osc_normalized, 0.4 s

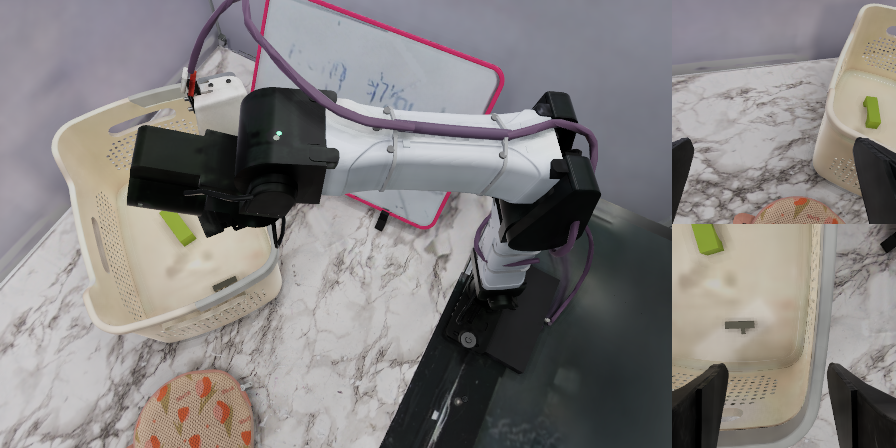R 364 -168 259, 56 -32 -76, -57 -82 -8, 59. L 311 184 381, 96 -28 -6, -27 -96 11, 92. Camera 136 -8 754, 19 -35 -92, -87 -49 1

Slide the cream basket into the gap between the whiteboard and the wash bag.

[-0.047, -0.089, -0.086, -0.063, -0.034, -0.058, -0.30, 0.000, 0.000, 0.000, 0.000, 0.000, 0.000, -1.00]
